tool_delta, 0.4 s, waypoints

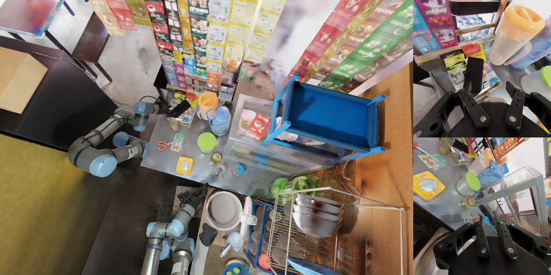R -6 1175 34, 48 50 72, 60 -79 15, 31. L -245 1303 593, 59 75 29, 62 -20 -76, 84. Camera 1496, 0 96 28, 100 0 0

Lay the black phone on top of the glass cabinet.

R500500500500500500499 L497450579513510520504
